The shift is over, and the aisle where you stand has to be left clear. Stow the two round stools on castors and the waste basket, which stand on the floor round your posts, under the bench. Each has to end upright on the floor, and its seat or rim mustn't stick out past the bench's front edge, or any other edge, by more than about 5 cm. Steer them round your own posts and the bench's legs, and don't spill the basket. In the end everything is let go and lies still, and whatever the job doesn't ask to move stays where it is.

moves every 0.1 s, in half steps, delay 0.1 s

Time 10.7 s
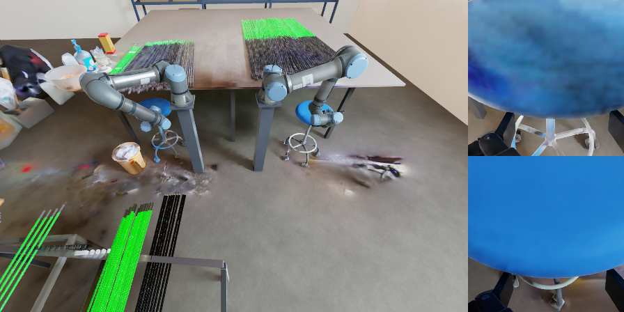C550 R681764558503577564600500496088 L322761578479551584597500524088

R528500611506494499500 L471502614
R524500607506496499500 L473500612
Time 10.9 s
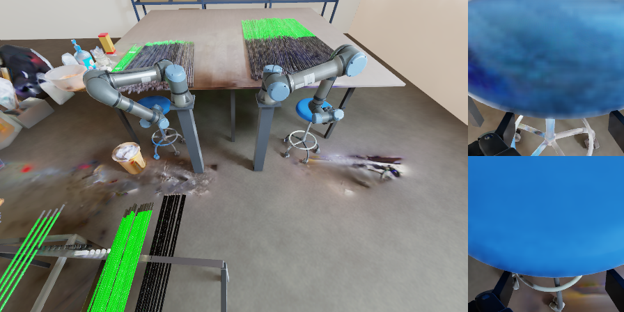C550 R684764568502576565600499498088 L319762588479551584597500524088

R519500596508498501500 L478500606502498500500
R516500590508498501500 L483500601502496500500
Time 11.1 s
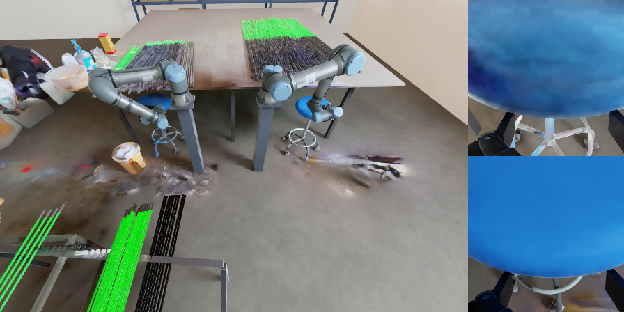C550 R686764577501574567600500499088 L317761598479550584597500525088

R511500573506498501500 L487502591500494500500
R510500567 L490500585500492500500
